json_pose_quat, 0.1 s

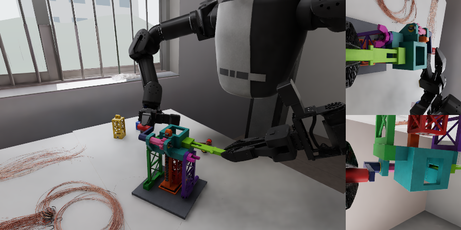R 427 -87 194, 59 78 21, -23 -8 97, 21. L 311 153 181, 32 -81 -49, -93 -37 0, 18. Camera 712 435 479, -57 -73 -38, -79 61 1
{"right": {"position": [0.427, -0.087, 0.194], "rotation": [0.296, 0.159, 0.610, 0.718], "gripper": 0.021}, "left": {"position": [0.311, 0.153, 0.181], "rotation": [0.285, 0.713, -0.484, 0.419], "gripper": 0.018}}

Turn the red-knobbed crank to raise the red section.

{"right": {"position": [0.438, -0.082, 0.222], "rotation": [0.298, 0.156, 0.607, 0.720], "gripper": 0.006}, "left": {"position": [0.311, 0.154, 0.180], "rotation": [0.284, 0.713, -0.485, 0.419], "gripper": 0.002}}
